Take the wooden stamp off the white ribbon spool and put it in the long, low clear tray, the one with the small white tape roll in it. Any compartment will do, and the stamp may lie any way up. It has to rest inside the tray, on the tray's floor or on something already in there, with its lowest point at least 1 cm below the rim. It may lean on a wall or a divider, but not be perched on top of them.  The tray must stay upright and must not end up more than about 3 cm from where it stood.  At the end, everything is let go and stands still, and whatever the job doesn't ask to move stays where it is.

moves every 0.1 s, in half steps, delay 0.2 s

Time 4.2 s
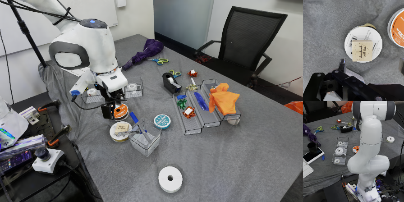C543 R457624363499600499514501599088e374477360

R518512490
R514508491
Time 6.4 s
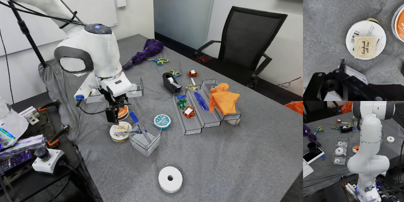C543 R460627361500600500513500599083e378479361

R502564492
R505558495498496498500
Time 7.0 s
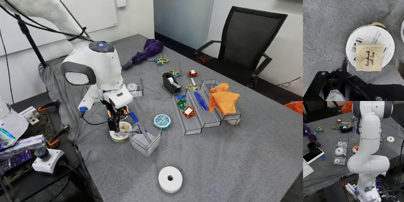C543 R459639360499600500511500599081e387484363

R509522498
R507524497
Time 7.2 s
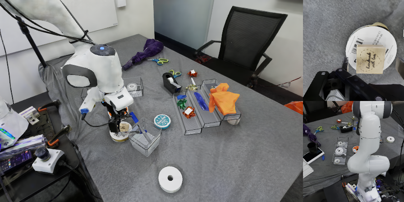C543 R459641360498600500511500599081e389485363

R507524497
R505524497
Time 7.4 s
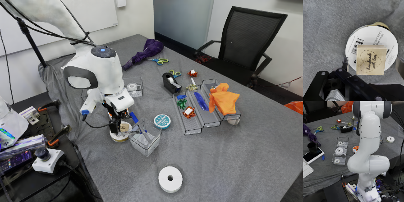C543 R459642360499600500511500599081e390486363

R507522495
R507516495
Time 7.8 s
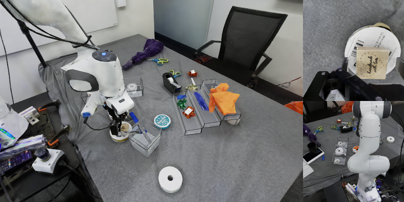C543 R459645360499600500511500599081e392488364

R505502497
R503500496
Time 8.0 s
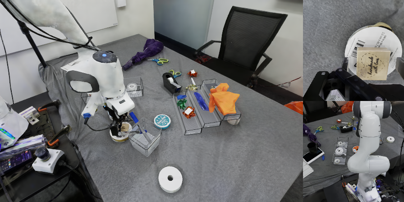C543 R459646360499600500511500599081e393488364

hold
hold
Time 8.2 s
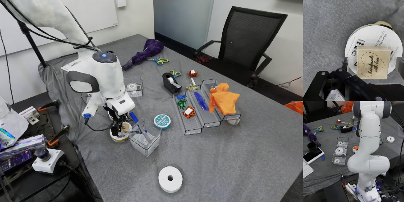C543 R460646360499600500510500599081e393489364

hold
hold
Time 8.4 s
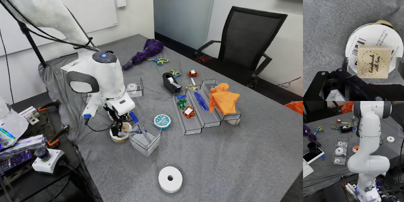C543 R460646360500600500510500599081e393489363

hold
R498500502500500500460
R498500502500500500460
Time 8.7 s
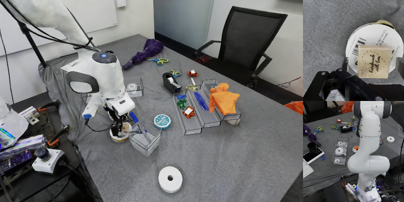C543 R460646360500600500510500599081e393489363

R498500500500500500460
R498500500500500500460
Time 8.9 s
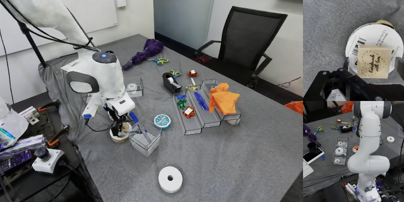C543 R460646360500600500510500599073e393489363

R498500500500500500460
R498500500500500500460
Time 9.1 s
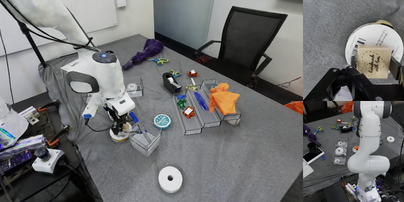C543 R460646360500600500510500599053e393489363

R498500500500500500460
R498500500500500500460
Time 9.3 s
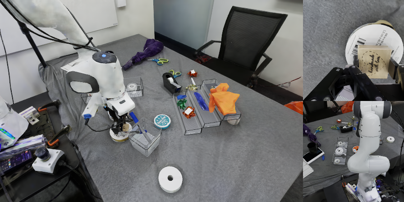C543 R460646360500600500510500599050e393489363

hold
hold
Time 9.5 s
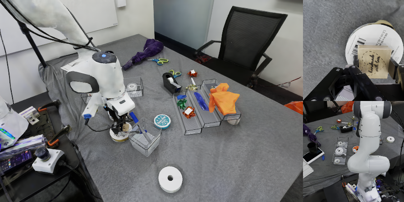C543 R460646360500600500510500599050e393489363

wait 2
R498474502
R496446501
R484410519
R468376536
R450382555500496502490
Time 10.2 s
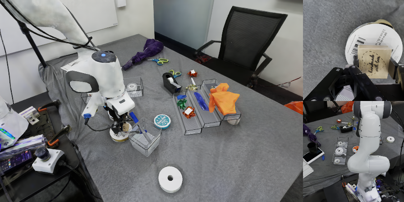C543 R460645360500600500510500600050e391488363

R435400570500496502490
R424424574498496502490
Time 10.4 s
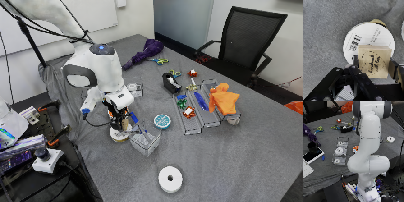C543 R459638363501600501509499600050e386484363

R435450556
R436466554498498502490
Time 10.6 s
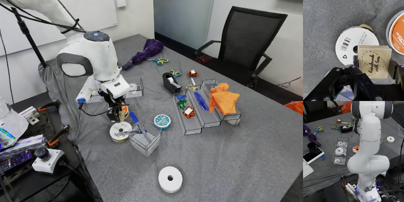C543 R456631368501600501506499600050e379480363

R437476559498496502490
R435480566498494502490
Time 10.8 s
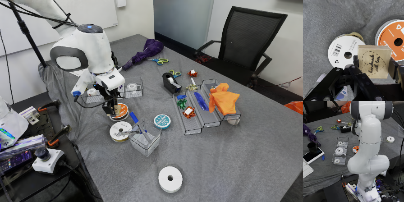C543 R451629373501600501504499600050e374477363

R449482559
R448482563496496499490
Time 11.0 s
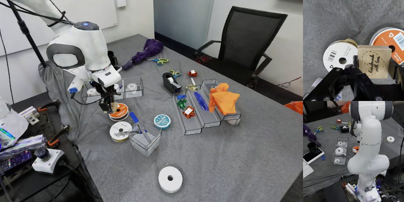C543 R447628377500600501502499600050e372476364

R448482567496496499490
R444482574496494497490
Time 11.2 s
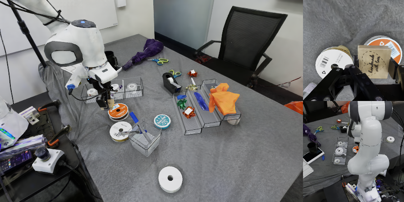C543 R443628382499600501500499600050e370476364

R453482562
R452484564498496498490
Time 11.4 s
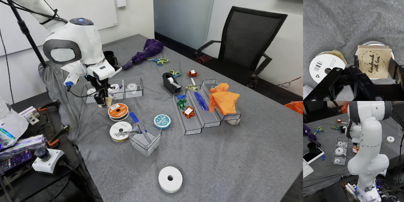C543 R439628387499600501498499600050e368475365

R450484563498494498490
R446484573498494498490
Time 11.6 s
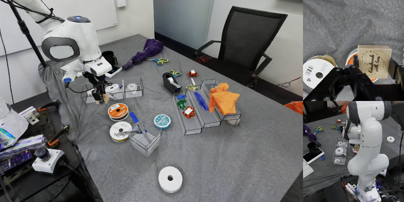C543 R435628392499600501495499600050e366475366

R455484562
R452484564499496496490
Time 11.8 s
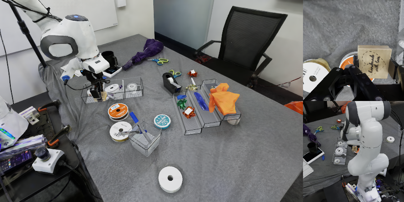C543 R431628396498600501493499600050e365474366

R452486566499496496490
R446486573499494496490
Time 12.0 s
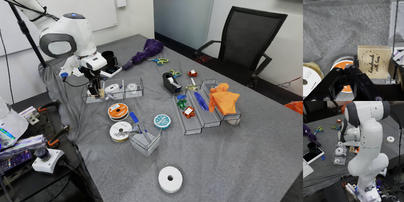C543 R427628402498600501491499600050e363474367

R455486562
R454488564499496496490
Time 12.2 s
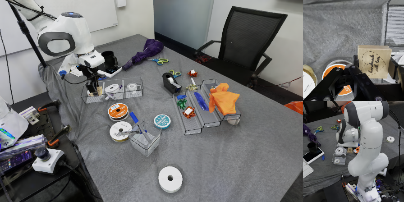C543 R424628406498600501488499599050e362474368

R452490564
R452490566499498496490
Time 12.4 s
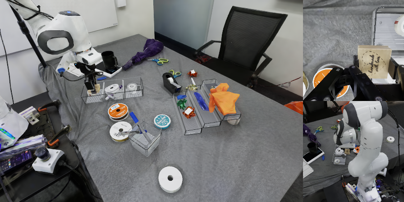C543 R420628411498600501486499599050e361474369

R457490561
R462492554
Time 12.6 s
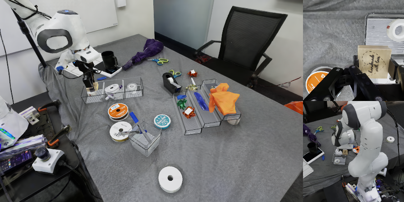C543 R416628416499600501485499599050e360474370

R471494543
R478494536
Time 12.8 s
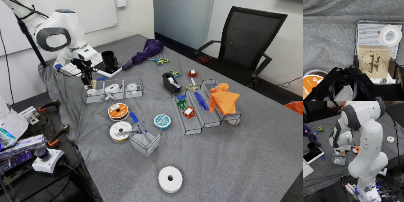C543 R413628420499600501483499599050e359474371

R481496531
R486496528
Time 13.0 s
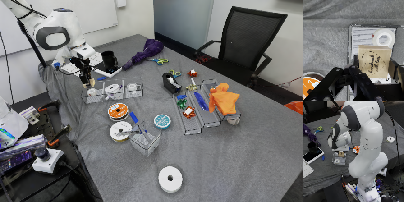C543 R410628423499600501483499599050e359474372

R488498526
R488498526
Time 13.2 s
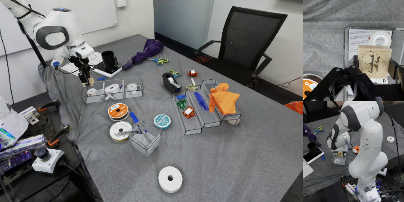C543 R409628425499600501483499599050e359474372

R490498527
R490500527
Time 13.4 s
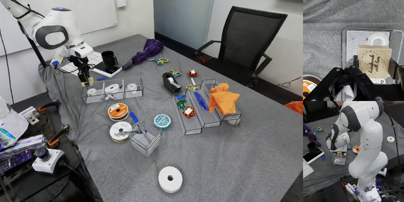C543 R408628426499600501483499599050e358474372

R493500523
R498500520
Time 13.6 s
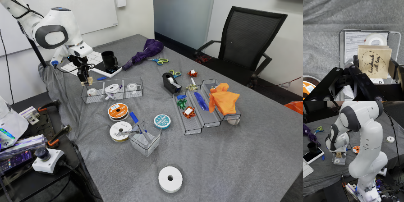C543 R407628427499600501483499599050e358474372

R501498516
R503498515
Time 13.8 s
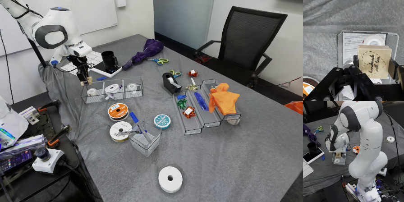C543 R406628428499600501483499599050e358474373

R503498515
R503498515
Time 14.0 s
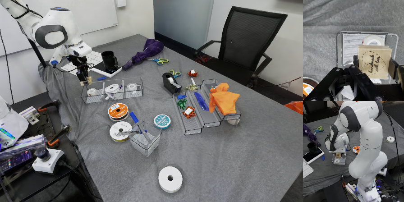C543 R406628428499600501483499599050e358474373

R503498513
R504500509
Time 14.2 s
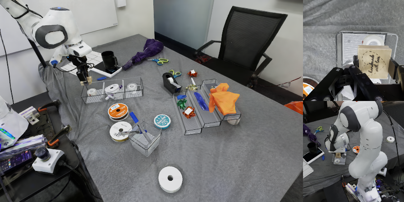C543 R406628428500600501483499599050e358474373

R504500503
R505500497
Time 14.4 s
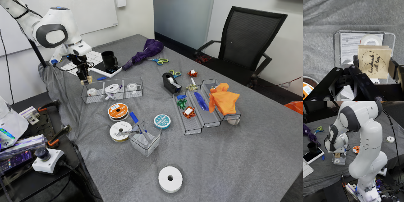C543 R406628430501600501484499599050e358474373

R503500495
R501500494
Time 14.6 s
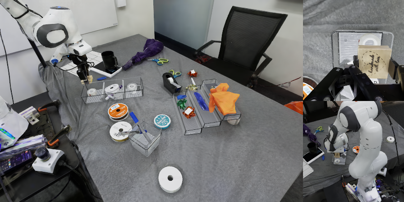C543 R406628430501600501484499599050e358474374

R499500496
hold
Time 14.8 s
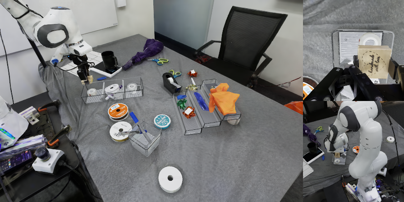C543 R406628430501600501485499599050e359474374

hold
hold
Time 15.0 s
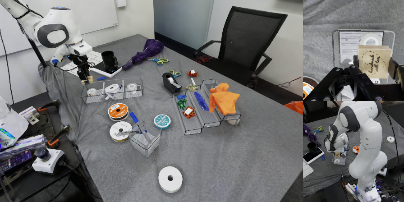C543 R406628430501600501485499599050e359474374

hold
hold
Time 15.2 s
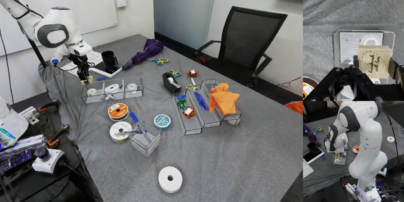C543 R406628430500600500485500599050e359474374

hold
R502522498
R504544499
R504544499
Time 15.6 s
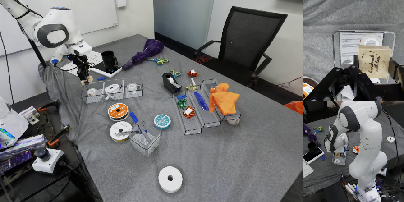C543 R406628430500600500485500599050e359474374

R505556505
R505558507
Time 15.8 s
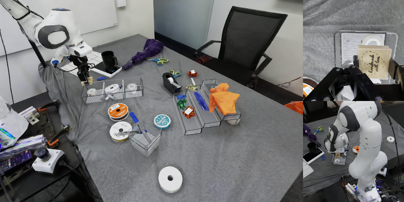C543 R406630429500600499484501599050e360475375

R504556509
R504550511
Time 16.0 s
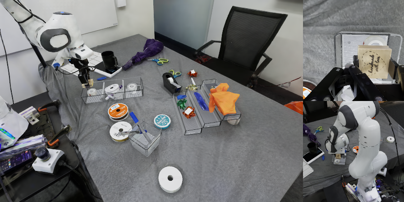C543 R406633428500600499484501599050e363476377

R504544511
R504536511
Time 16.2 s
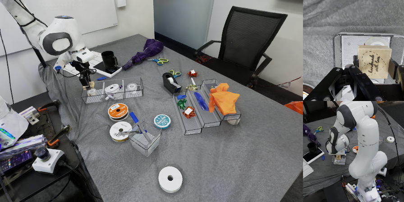C543 R406637428500600499484501599050e366478379

R504530511
R502526509
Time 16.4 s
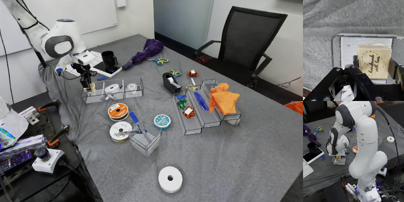C543 R406639428500600499484501599050e368479381

R502526509
R502526509
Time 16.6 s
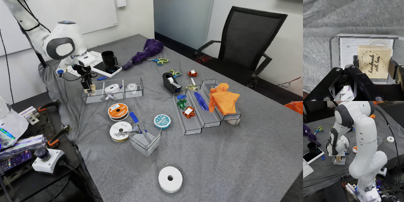C543 R406642428499600499484501599050e370480383

R502520509
R500514508
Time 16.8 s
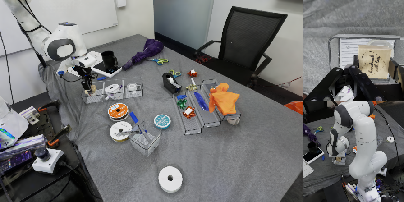C543 R406643428499600499484501599050e371481384

R500510508
R500506508
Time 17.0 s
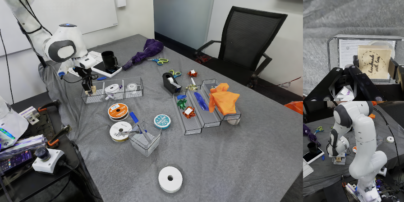C543 R406644429499600499484501599050e372482385

R501504506
R503504507
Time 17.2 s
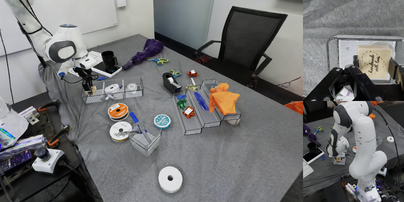C543 R406645429499600499484501599050e372482386

R501504504
hold
